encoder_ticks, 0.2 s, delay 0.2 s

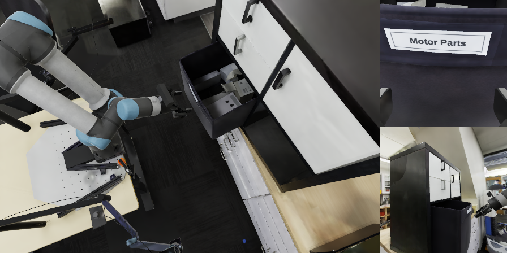R joints -230 -120 156 -165 -47 -41, 422 -34 269, 82 9 -57, 11 -99 0, 84. Camera 275 -468 1231, 12 31 -94, 93 -38 -1
-571,686,3820,175,1514,1584,84

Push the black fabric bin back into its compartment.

-523,760,3799,92,1484,1634,45
